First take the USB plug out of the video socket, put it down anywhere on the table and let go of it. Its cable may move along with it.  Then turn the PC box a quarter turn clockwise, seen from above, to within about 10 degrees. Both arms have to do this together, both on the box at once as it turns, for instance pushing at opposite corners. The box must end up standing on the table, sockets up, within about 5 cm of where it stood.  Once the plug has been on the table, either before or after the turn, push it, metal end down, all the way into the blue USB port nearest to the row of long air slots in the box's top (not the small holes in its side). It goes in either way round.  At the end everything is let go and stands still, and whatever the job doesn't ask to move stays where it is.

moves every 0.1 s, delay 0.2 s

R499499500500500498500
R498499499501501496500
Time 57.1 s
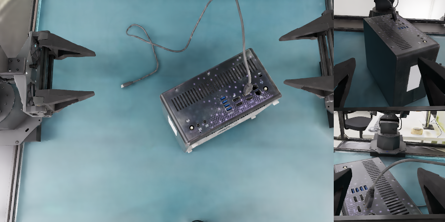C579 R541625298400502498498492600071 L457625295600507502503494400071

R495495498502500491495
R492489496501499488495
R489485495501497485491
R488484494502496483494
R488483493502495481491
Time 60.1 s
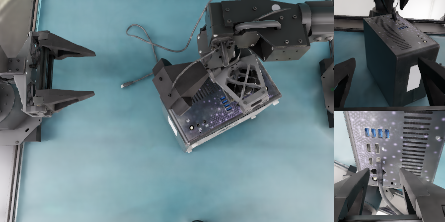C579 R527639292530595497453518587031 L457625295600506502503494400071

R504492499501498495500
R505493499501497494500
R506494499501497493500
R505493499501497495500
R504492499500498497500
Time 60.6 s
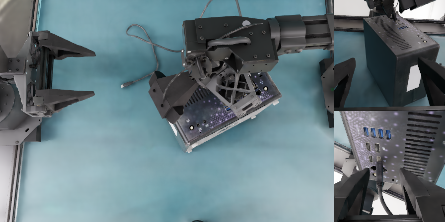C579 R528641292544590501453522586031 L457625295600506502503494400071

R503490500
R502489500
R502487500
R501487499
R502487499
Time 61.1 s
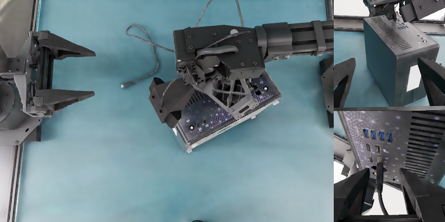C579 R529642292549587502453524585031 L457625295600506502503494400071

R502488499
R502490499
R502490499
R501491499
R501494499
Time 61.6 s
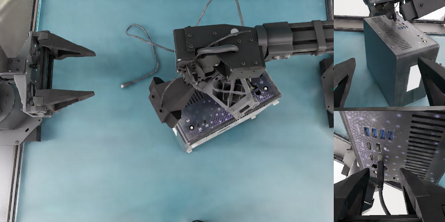C579 R529641292548587502453524585031 L457625295600506502503494400071

R501497500
hold
hold
hold
hold
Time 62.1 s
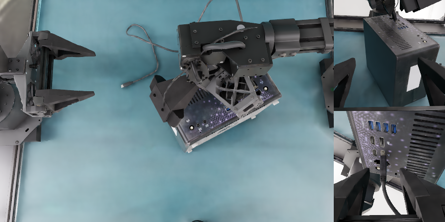C579 R529639292547588502453524585031 L457625295600506502503494400071

R506506501501499498500
R511512501501499496500
R514515501502499495500
R514515502502499495500
R511512502501499496500
R509510502501499496500
R506506501501500497469
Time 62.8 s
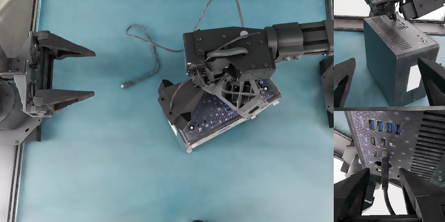C579 R534643292551586503452525584031 L457625295600507502503494400071

R504504501501500498469
R503503501501500499484
R502503501501500499495
R502503501501500499495
R502503501501500498495
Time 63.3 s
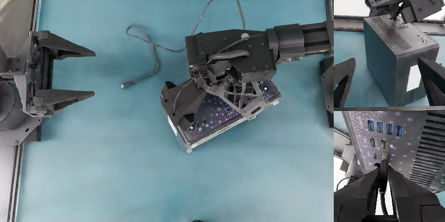C579 R534644292551586504452525584007 L457625295600507502503494400071

R502500501
R501498502
R500491504500500499495
R500485507500500500495
R498480516500500505495
R495480524500499510495
R492485535500500518495
R490490543500500522495
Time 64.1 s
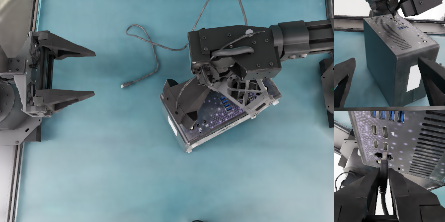C579 R535640295550586505450524583007 L457625295600507502503494400071

R493496531500500515495
R494501533501501514495
R494505535501499517495
R494504531501500515495
R494504536501502516495
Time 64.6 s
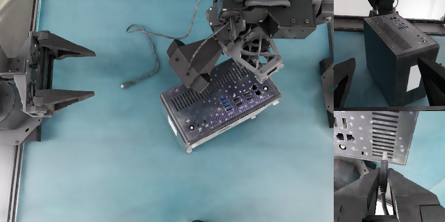C579 R532638309524597506442509581007 L457625295600507502503494400071

R493507538501501517495
R494506532501502514495
R494508534501503515495
R493512537501502518495
R493510531501502515495
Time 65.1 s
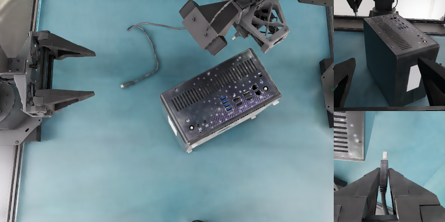C579 R531640322504600507442496581007 L457625295600507502503494400071

R493515532501505515495
R492521532501505517495
R492518528500504515495
R493521530501506514495
R492526529501507516495
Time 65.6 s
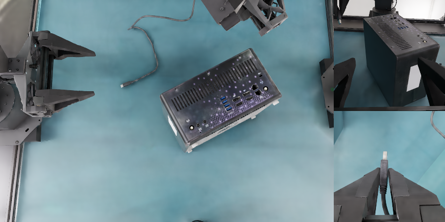C579 R529646334480598509446481582007 L457625295600507502503494400071

R493523526501507514495
R494525529503510513495
R493528530505512514495
R494522524505510511495
R496523522507510511495
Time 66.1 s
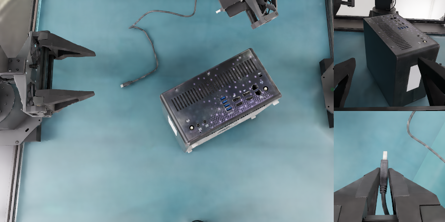C579 R526656344462591515458468585007 L457625295600507502503494400071

R497527522509512513495
R499531521509512516495
R500532517508510517495
R501533514503509518495
R503536511499509519495
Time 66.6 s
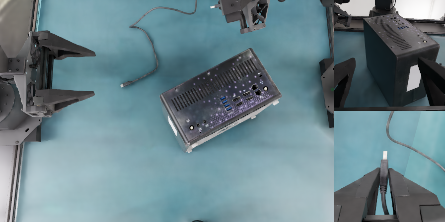C579 R525667352448579532479452585007 L457625295600507502503494400071

R505534513497510516495
R504529507495506513495
R504532503493502514495
R503536499492496515495
R503538497491493516495
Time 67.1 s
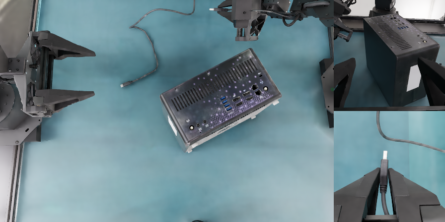C579 R526678354433563538502450587007 L457625295600507502503494400071

R502538493488491514495
R502536490487490512495
R502528491489492507495
R502525491491494504495
R501524491492495502495
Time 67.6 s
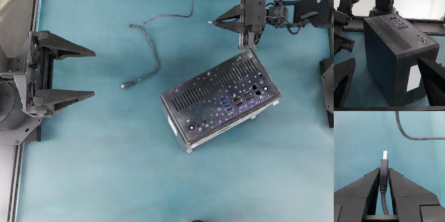C579 R525690351417551522501462593007 L457625295600507502503494400071

R501523493492496501495
R501519495492497501495
R501516498493498501495
R500511501495500501495
R500510501496500501495
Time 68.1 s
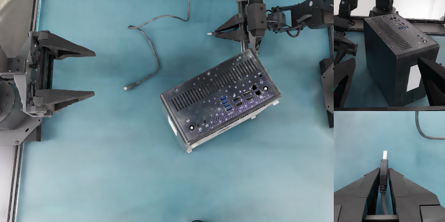C579 R525697346414550509493471596007 L457625295600506502503494400071

R499511500496500500495
R499513500496500500495
R500514499496499500495
R500511500496500500495
R500508502497501500495
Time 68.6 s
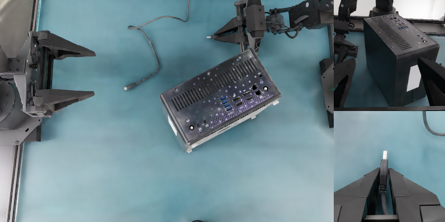C579 R525700345414550506491474596007 L457625295600506502503494400071

R500506503497501500495
R501506503497501500495
R501506503
R501506504498502500495
R501504503
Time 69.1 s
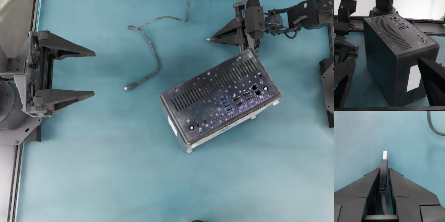C579 R525700344414550504490474596007 L457625295600506502503494400071

R501503501
R501502501
R501502501
R501502501
R501499500499500500529
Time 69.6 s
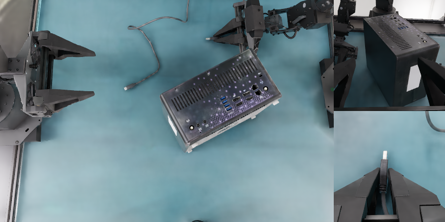C579 R524701345413549505491476597007 L457625295600506502503494400071

R500495499500500500529
R501492498500500499520
R500490493
R500482496504499499500
R499474499508500499500
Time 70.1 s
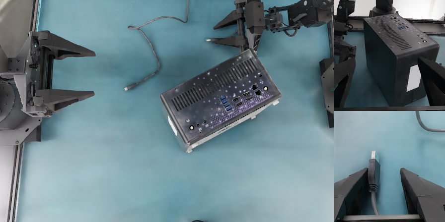C579 R525700347414550506494477597033 L457625295600506502503494400071

R499470505513502498500
R500469509517504496500
R500467513519506495500
R500467515520506493500
R499466514519504492500 L501501499498500501500
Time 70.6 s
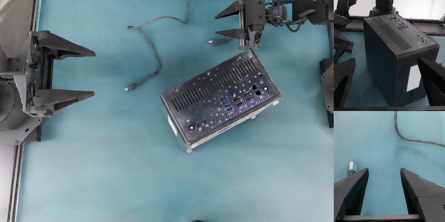C579 R525690353418553522497458591033 L457625295600506502503494400071

R497463513519502491500 L503503497497501502500
R493460509519498491500 L507506493493502506495
R491461505518495490500 L511507488490503508495
R491463500517492489500 L515508484487503510492
R490463497517490489500 L516509482484503512494
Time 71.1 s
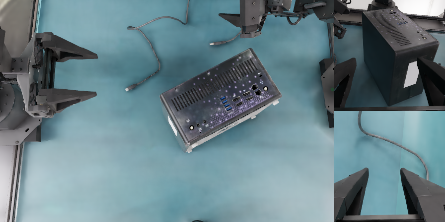C579 R527680360427557538490437577033 L458628295599512502503488401068

R491463495517489489496 L517510481483502513491
R491464494517488488500 L517509481483502514494
R491466495516490489494 L517508481483501514492
R492473495509491492500 L511503486489501509495
R493472493508491492500 L511502486490501508500
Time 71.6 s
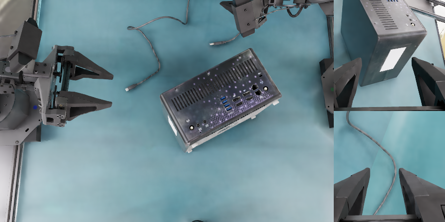C579 R525668361434562543465425556029 L465633290595531495507464407056

R493468491507491491500 L512504485488500511494
R493465488509490489500 L515507482486499514494
R494469482508488487493 L515507482487498515492
R496472478506487485493 L515507482489498515495
R498480474501487484492 L515507482491498516492
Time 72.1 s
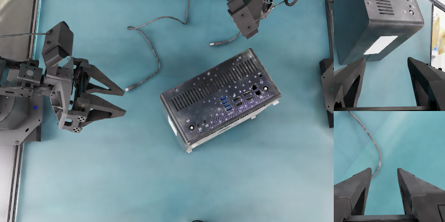C579 R525659359443570542440429537024 L471639285586550489521446418045

R499486471498488484500 L515507481492498518494
R500493471495488485495 L515508481496498519492
R499498471493487485500 L516507480498498519494
R499505474492486484495 L515508480501497519491
R499508475491486484500 L516507481503496518494
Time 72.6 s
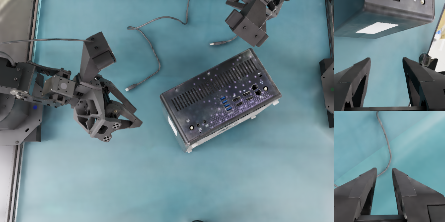C579 R526656350455583532420447527014 L478645279570570487541445427035

R499509476490486485500 L515507481505495518492
R499509476490486485500 L515507481506494517494
R499510477489485486500 L515506481507492516491
R499510477489484487500 L515506482508490515494
R498510477488483488500 L515505481509488513491
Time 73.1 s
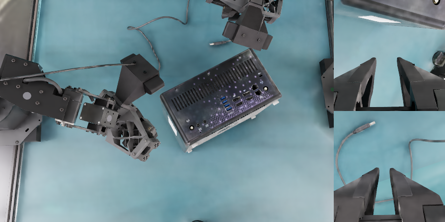C579 R527662341476597509404475514010 L486652272543590499566467433021

R499510478487483489500 L516504481510488512494
R499509479487483490500 L516505481510487510493
R500510480486484490500 L516505481510486508500
R501509481486484491500 L518505482510484506500
R502509481485484492500 L519505482510484504500
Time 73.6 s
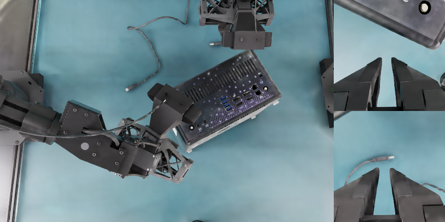C579 R527668333493599488400492494010 L492658266523596517583490446009

R503508481484484493500 L521506487510483502500
R504507482484485493500 L521506491510482500500
R505505483485486494500 L521504498509482498500
R505502485486487496500 L519502503507485497500
R504500487488489497500 L516498504505488497500
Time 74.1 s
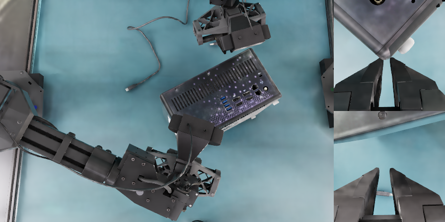C579 R529674325511593466404501472010 L501667261508593536596503472007

R504499490490492498500 L513495505504490496500
R503498491492493499500 L512492507504491496500
R502498492493494499500 L510490508503493496500
R501497493494495499500 L508489506502495496500
R501497494495495499500 L508488506502495496500
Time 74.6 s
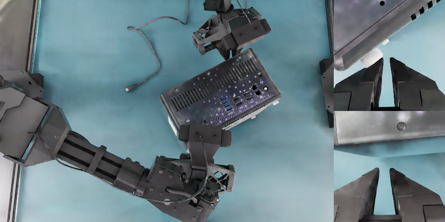C579 R531676321520586454409500459010 L507672262502590544599503489007

R501495496497497500500 L506487504501496496500
R501495495496497500500 L506487504501496496500
R501495494495496500500 L506487505502496496500
R501496495496496500500 L505487505502497496500
R500495497498497501500 L504485504501498497500
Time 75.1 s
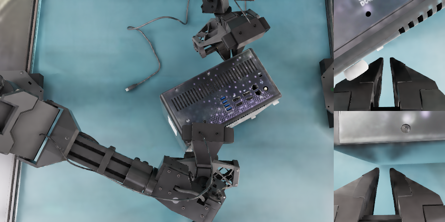C579 R531677319524583450410499455010 L509674264501589546600501495007

R499495498 L503484502500499497500
R500495498 L502483501500499497500
R499495498 L502484501
R499494498 L501484500
R500496498 L502485500
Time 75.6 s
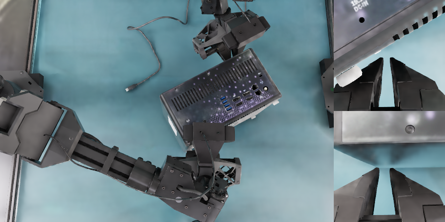C579 R532677319525582449411498454010 L510674265501588547600501498007

R500497498 L501487500
R500497499 L501488499
R499497499 L501492499
R500497500 L500496499
R500498500
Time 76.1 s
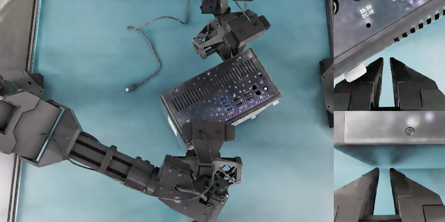C579 R532677318525582448412498453010 L510671265502588548600499498007

hold
hold
R500498499
hold
hold
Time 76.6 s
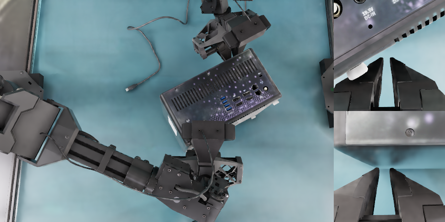C579 R531677318525582448412497453010 L510670265502588547600498498007

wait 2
R502500497 L498501504
R503500494 L497500507
R506499488 L495502513
R508500484499499498500 L496502519501498501500
R507499482498498497500 L498502525502496502500
